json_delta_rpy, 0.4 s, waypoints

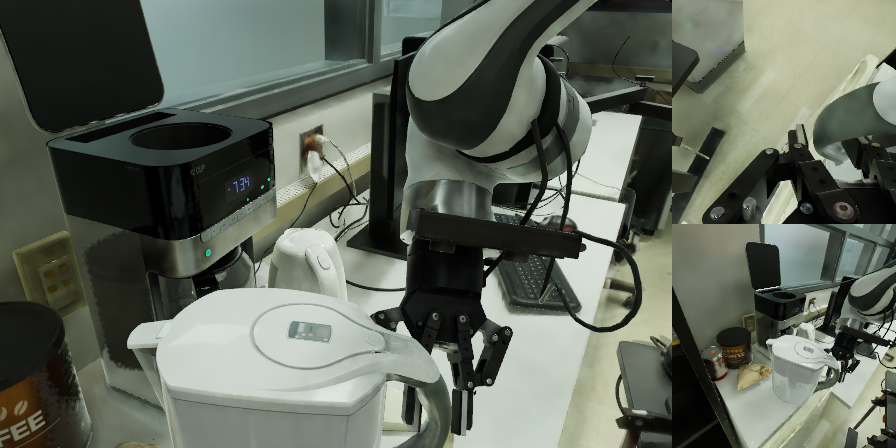R 441 167 294, -13 67 -73, 91 38 18, 37. Camera 407 512 654, 31 -84 -44, -94 -35 0

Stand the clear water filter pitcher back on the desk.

{"arm": {"position": {"x": 1.2, "y": 0.2, "z": -0.1}, "grip": 0.38}}
